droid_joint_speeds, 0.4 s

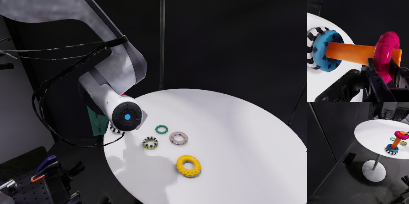R joints -23 7 3 -145 83 112 -59, 484 47 165, 39 84 -39, 16 35 92, 28. Camera 190 -492 494, 60 64 -48, 72 -69 -2

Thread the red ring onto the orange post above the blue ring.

[0.01, 0.27, 0.00, 0.08, 0.07, 0.03, -0.20, 1.00]
